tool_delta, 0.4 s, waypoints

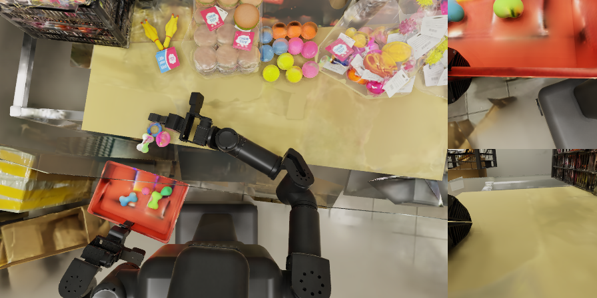R -258 1027 183, -86 42 28, 40 91 -13, 0. L -361 1124 -234, 9 97 22, -36 24 -90, 3. Camera 1044, 1 100 6, 100 -1 0

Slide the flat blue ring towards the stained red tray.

R433504494500492497500 L500500500500500500497
